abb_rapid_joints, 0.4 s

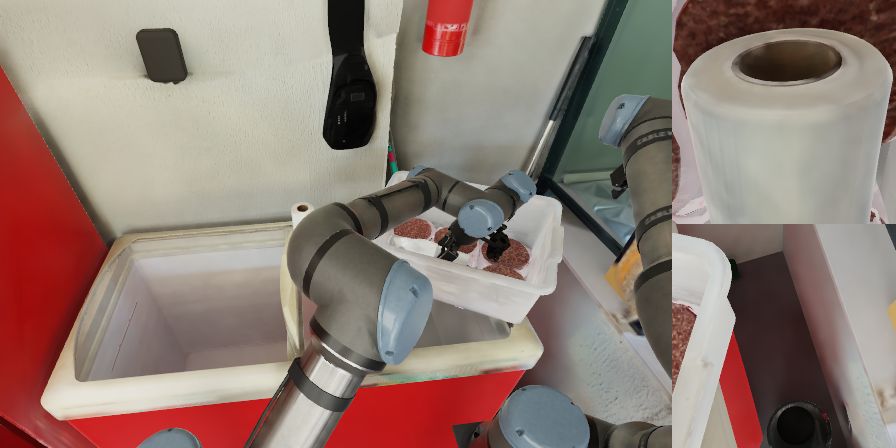R joints -120 -76 -101 -76 94 -13, 345 -631 372, 29 -9 -95, -29 -96 0, 88. L joints -139 -137 -57 -84 114 71, 471 -289 104, 22 36 -91, -85 53 0, 88. Camera -204 62 856, 74 -8 -67, -11 -99 0
T_ROB_R: MoveAbsJ [-120.0,-75.7,-100.9,-75.9,93.9,-12.7], vmax, fine, tool0;
T_ROB_R: g_MoveTo 87.6;
T_ROB_L: MoveAbsJ [-139.4,-136.8,-57.4,-83.8,114.0,70.7], vmax, fine, tool0;
T_ROB_L: g_MoveTo 87.6;

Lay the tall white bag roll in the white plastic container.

T_ROB_L: MoveAbsJ [-135.5,-130.9,-59.1,-84.2,108.5,75.4], vmax, fine, tool0;
